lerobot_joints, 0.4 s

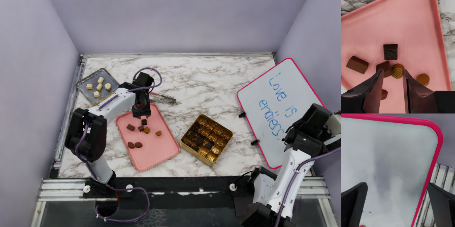R joints -35 40 47 -42 31 21, 138 -490 219, 28 -82 -50, -95 -32 0, 88. L joints -25 98 70 -45 -7 -29, 316 167 76, 32 -1 -95, 9 -100 4, 27. Camera -176 45 953, 50 0 -87, -1 -100 0
{"right_j1.pos": -34.7, "right_j2.pos": 40.1, "right_j3.pos": 46.5, "right_j4.pos": -41.7, "right_j5.pos": 31.3, "right_j6.pos": 20.6, "right_grip.pos": 100, "left_j1.pos": -25.2, "left_j2.pos": 97.7, "left_j3.pos": 70.3, "left_j4.pos": -44.8, "left_j5.pos": -7.0, "left_j6.pos": -28.9, "left_grip.pos": 31}

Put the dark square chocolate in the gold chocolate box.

{"right_j1.pos": -34.7, "right_j2.pos": 40.1, "right_j3.pos": 46.5, "right_j4.pos": -41.7, "right_j5.pos": 31.3, "right_j6.pos": 20.6, "right_grip.pos": 100, "left_j1.pos": -25.8, "left_j2.pos": 98.7, "left_j3.pos": 68.3, "left_j4.pos": -42.5, "left_j5.pos": -10.3, "left_j6.pos": -30.3, "left_grip.pos": 31}
